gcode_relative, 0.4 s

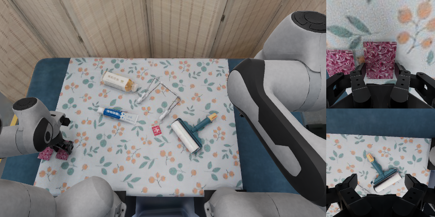R 329 -250 312, 0 1 -100, -100 0 0, 85. L 232 459 18, -28 5 -96, -20 -98 0, 52. Camera 66 3 884, 39 0 -92, -1 -100 -1

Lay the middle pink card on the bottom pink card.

T2 G91 G1 X0.7 Y0.4 Z25.9 A0.0 B0.0 C0.0 S42.4
